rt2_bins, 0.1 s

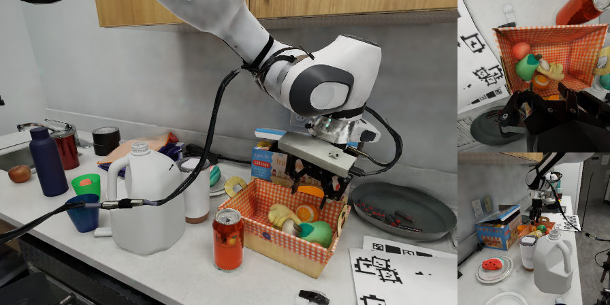R 682 -91 114, 3 19 -98, -10 98 19, 68. Camera 178 -348 448, 64 67 -38, 72 -70 -1

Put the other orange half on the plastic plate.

0 128 128 128 128 128 128 60
